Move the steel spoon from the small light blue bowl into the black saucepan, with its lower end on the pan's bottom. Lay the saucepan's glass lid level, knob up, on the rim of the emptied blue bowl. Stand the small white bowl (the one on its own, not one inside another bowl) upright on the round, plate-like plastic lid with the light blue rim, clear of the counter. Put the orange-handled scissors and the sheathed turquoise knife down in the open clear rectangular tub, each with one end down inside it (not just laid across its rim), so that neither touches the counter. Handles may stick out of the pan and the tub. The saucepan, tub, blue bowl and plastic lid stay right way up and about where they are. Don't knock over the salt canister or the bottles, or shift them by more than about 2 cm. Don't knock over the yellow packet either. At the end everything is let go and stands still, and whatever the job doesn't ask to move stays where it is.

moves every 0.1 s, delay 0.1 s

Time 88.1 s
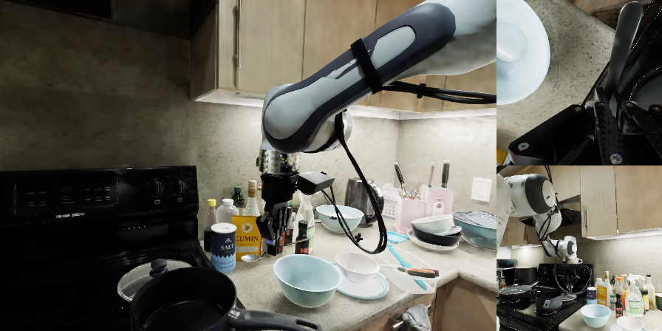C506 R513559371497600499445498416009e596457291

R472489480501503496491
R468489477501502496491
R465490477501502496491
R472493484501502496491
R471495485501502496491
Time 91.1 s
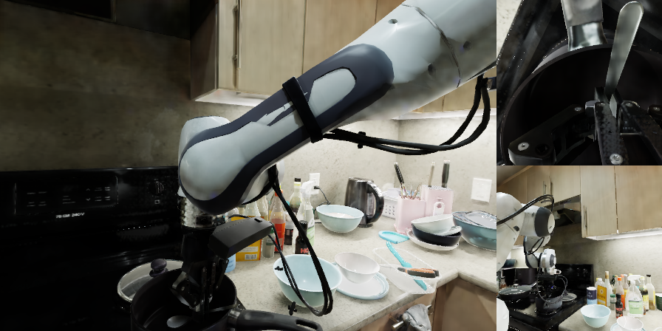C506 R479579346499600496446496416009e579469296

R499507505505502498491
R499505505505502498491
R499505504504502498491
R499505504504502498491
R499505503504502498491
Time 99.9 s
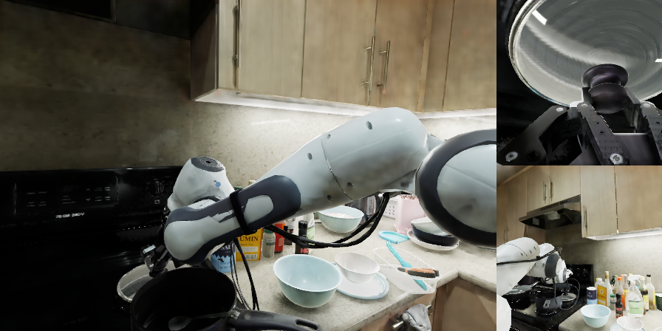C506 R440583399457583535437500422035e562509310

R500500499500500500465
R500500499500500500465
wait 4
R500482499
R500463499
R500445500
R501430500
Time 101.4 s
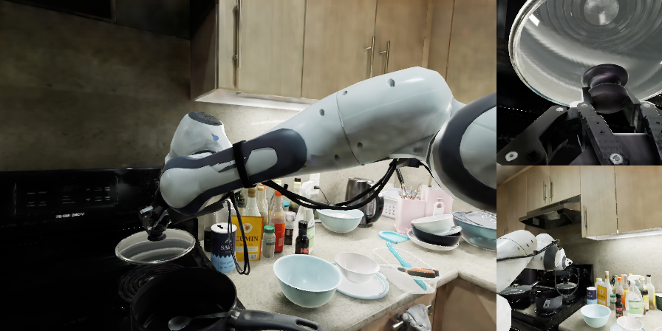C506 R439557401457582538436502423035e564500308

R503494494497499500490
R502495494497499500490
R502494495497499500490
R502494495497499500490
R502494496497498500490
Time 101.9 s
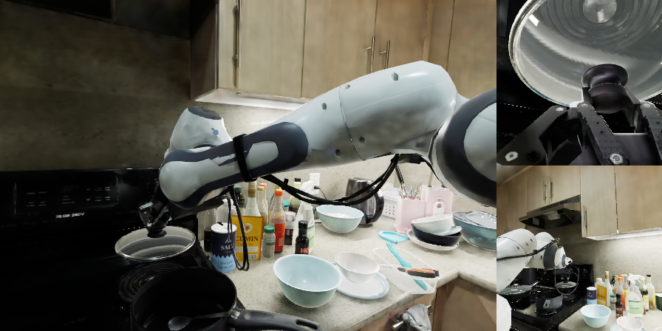C506 R439557400457583536436501423035e564499308

R503493497
R503495499
R503497501
R502500500
R501502499
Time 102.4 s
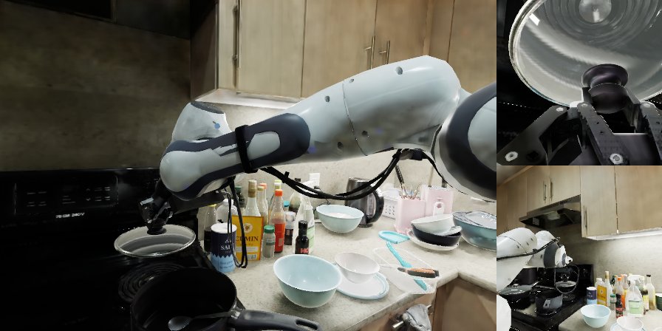C506 R440555399456583535437500422035e565498308

R500503499
R500502499
hold
hold
hold
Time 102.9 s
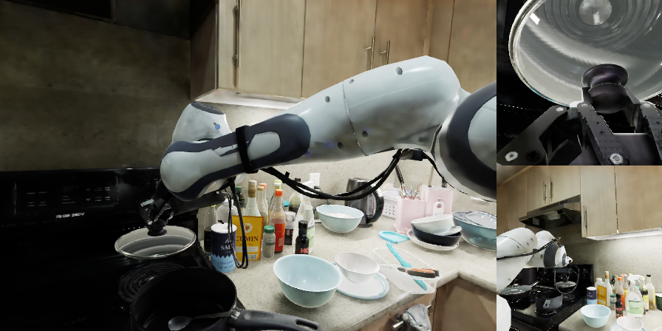C506 R440556399457583534438500422035e566496308

hold
R514495501501502500490
R529491502501504500490
R535489503501505500490
R545490503500506500490
R551493501500508500490
R547497499500508500490
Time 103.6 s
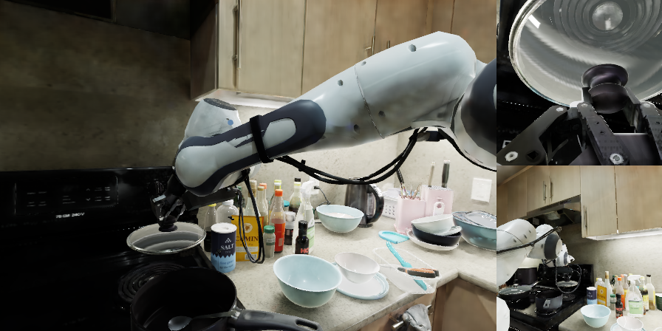C506 R452553401458583536435501424035e572486307

R549499498500508500490
R550500497500508501490
R543500497500507501490
R546501498500508501490
R547500499500508502490
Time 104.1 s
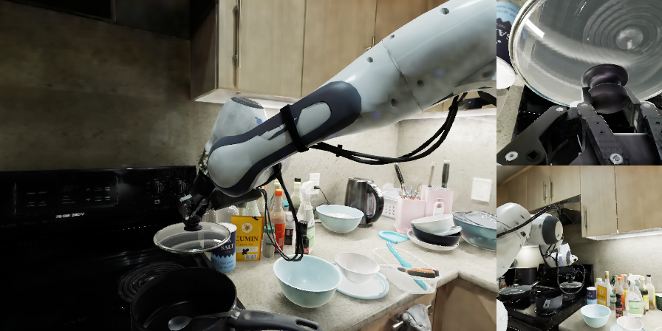C506 R466553401461584538431501427035e580475304

R539500499500507502490
R541500499500507502490
R543500499500507502490
R534499499500507502490
R537499500500507502490
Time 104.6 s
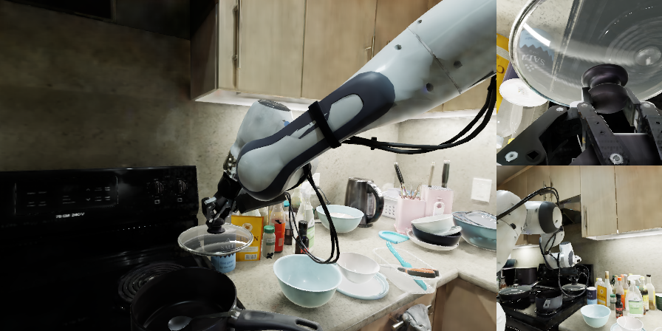C506 R483555401464584540427501432035e587467300

R539499500501507502490
R533498501501506502490
R537499501501507502490
R539499502501507503490
R539500502501507503490
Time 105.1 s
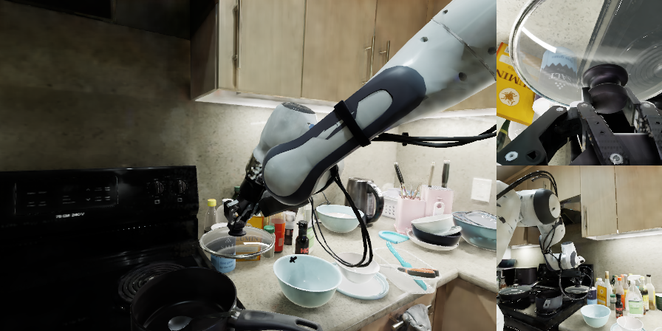C506 R495556402466584542424501436035e592462297

R543501502501508503490
R545501502501508502490
R546501502501508502490
R532498501501506503490
R532498501501506503490
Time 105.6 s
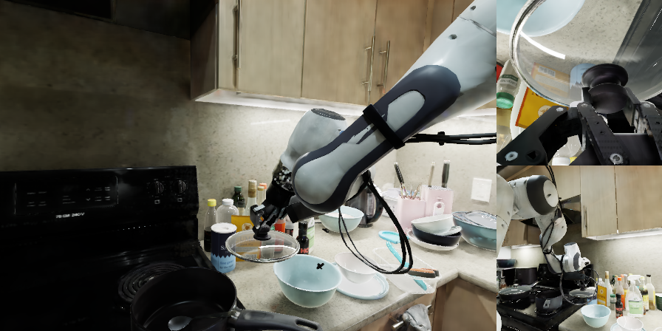C506 R514559402470584545419501442035e598458293

R534499502501506503490
R540501503501506502490
R531500503501505502490
R533500504502504502490
R534501504502504502490
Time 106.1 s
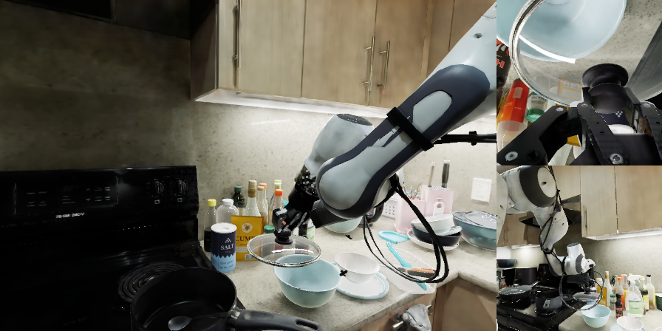C506 R527562402472584546415500448035e603455290

R539502505502505502490
R529500505502503501490
R527505505503503501490
R523509505503503501490
R518509504502502502490
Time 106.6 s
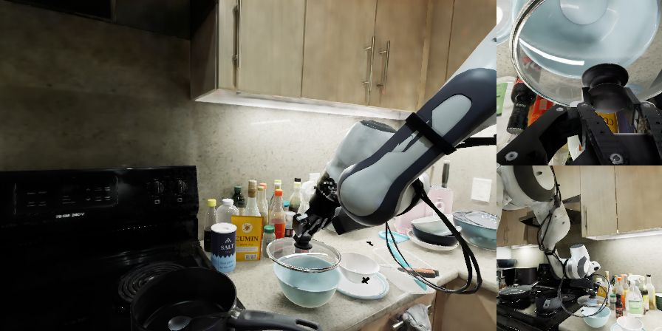C506 R540566402474584547412500452035e605454289

R511512505
R503513506
R496508507503500501490
R492509508503500502490
R491510509503500501490
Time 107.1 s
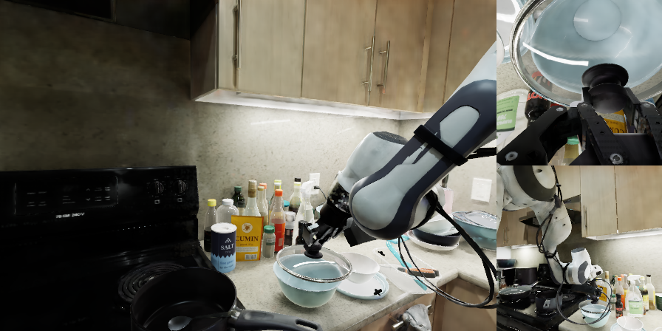C506 R544570401475584547412500453035e606454290

R490508510
R490509510
R490508510
R490508510502500502490
R490509510502500502490
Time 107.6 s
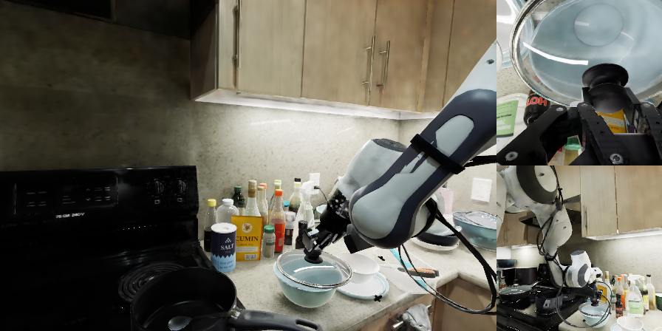C506 R544573401475584547412500453035e604456292

R490509510502500502490
R490510511503500502490
R491507511503500502490
R491504511503500502490
R491502510
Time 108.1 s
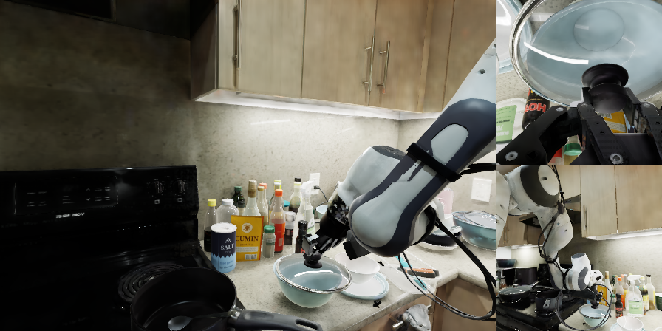C506 R544577401475584548412500453035e603457294

R491500510
R491499510
R491499510
R492500509
R493501508
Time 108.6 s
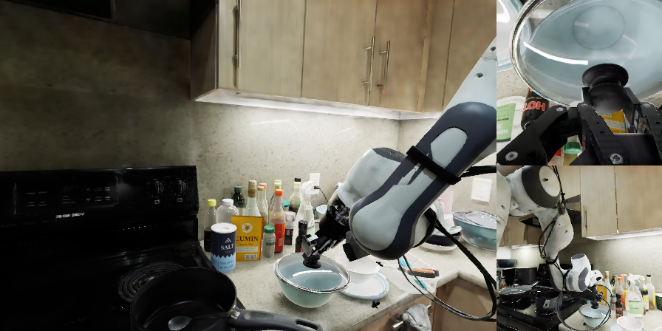C506 R543576402474583549412500453035e603457294

R494500506
R496500504
R498499502
hold
hold
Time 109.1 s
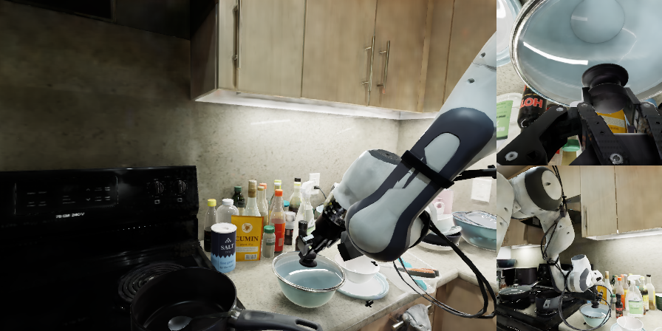C506 R542577404473583550412500453035e602458296

hold
R501500498
R501500498
hold
R501500498
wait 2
R501500498
R501500498499500499521
R501499498499500499521
R504484494499500500521
R506469490499500500514
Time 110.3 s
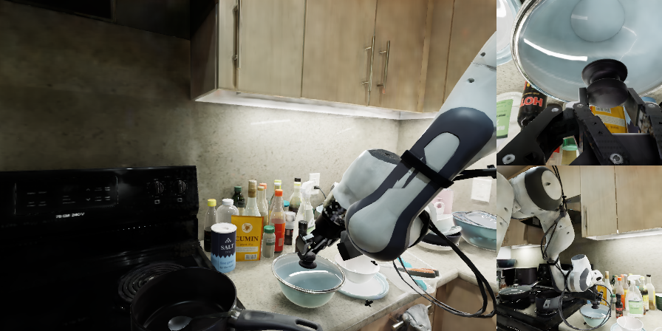C506 R541574404473582550412500453053e603457293

R510457485499500499505
R513450480
R516449475497500498500
R517450473497500498500
R514468477497499498500
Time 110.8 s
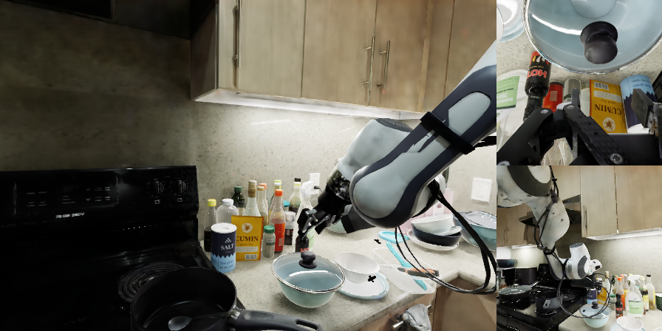C506 R543554401473581552411500454056e608452284

R512486481497498498500
R509502486497498498500
R507510490497498498500
R505511493497498498500
R505510495497498499500
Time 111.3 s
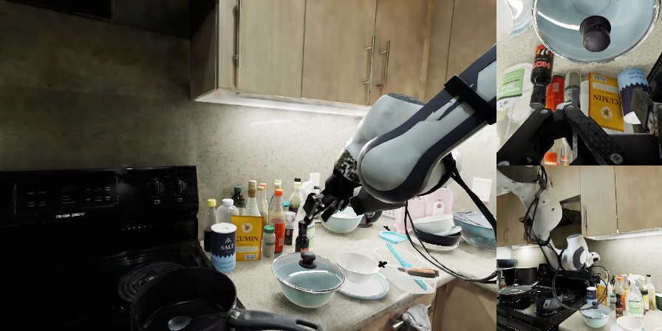C506 R545551398473582551411500454056e611449277

R503507496
R502504498
hold
hold
hold
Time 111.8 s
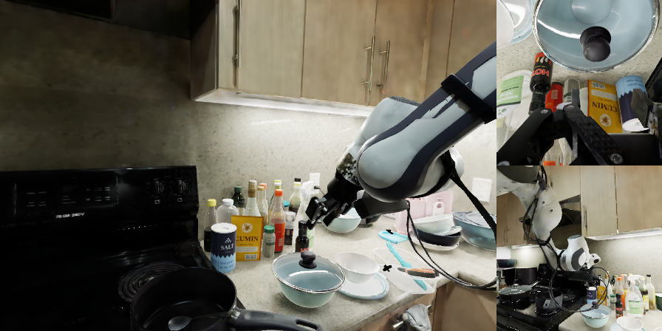C506 R545553397473583549412500452056e611449277

hold
hold
hold
hold
hold
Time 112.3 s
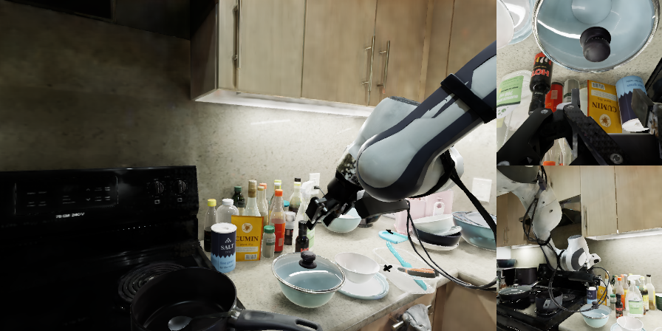C506 R546553397473583549412500452056e611449277

hold
hold
hold
hold
hold
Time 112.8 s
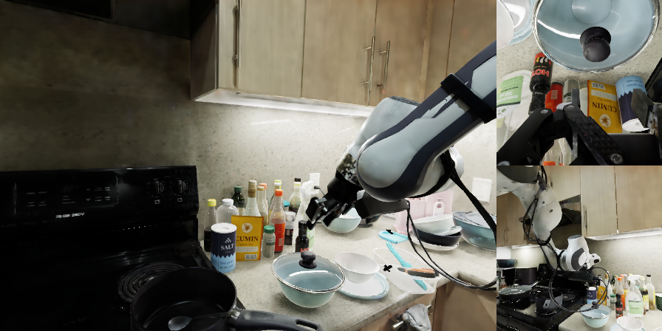C506 R546553397473583549412500452056e611449277

hold
hold
hold
hold
hold
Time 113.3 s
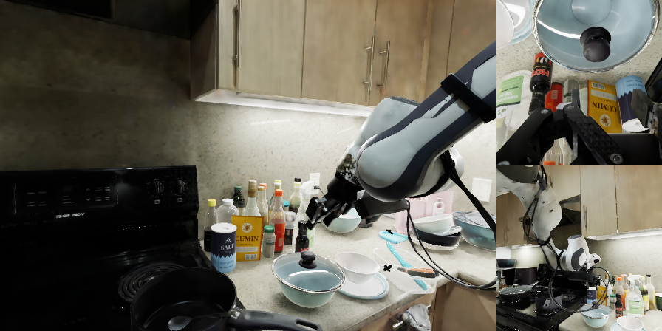C506 R546553397473583549412500452056e611449277

done
